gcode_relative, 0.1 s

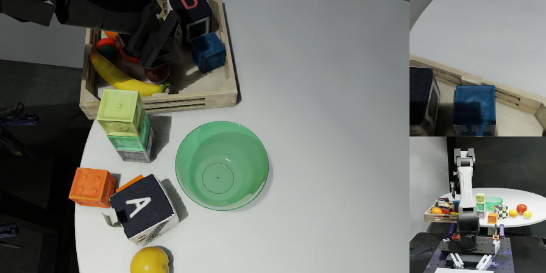R 596 158 114, 72 35 -60, 41 -91 -3, 74. Camera 645 -240 543, 2 43 -90, 100 -7 -1

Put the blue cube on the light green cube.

G91 G1 X1.5 Y0.8 Z-1.9 A-0.2 B0.3 C-0.2 S74.0
